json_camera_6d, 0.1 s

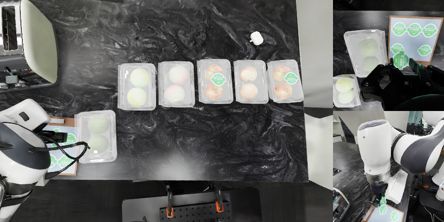R -346 80 547, -8 15 98, -100 -4 -8, 48. Camera 700, 11 -13 -99
{"arm": {"position": [-0.346, 0.080, 0.547], "rotation": [-0.029, 0.987, -0.158, -0.996, -0.042, -0.076], "gripper": 0.048}}

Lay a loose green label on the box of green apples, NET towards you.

{"arm": {"position": [-0.326, 0.080, 0.539], "rotation": [-0.286, 0.944, -0.161, -0.952, -0.299, -0.059], "gripper": 0.008}}
